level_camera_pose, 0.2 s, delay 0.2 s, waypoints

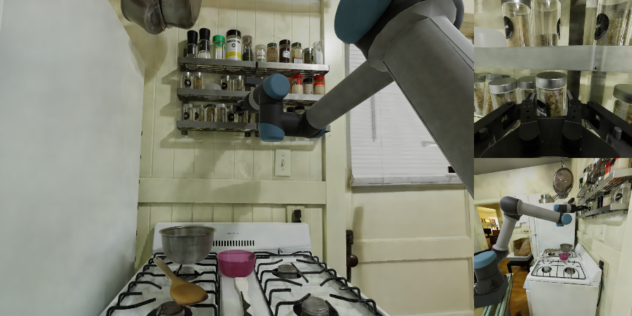R 20 -276 956, -34 0 94, 94 -1 34, 41. Camera 277, 0 -9 100, 100 -1 0
R505431489466500594594499534041

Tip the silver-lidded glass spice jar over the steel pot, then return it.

R505434490466500594594499534000
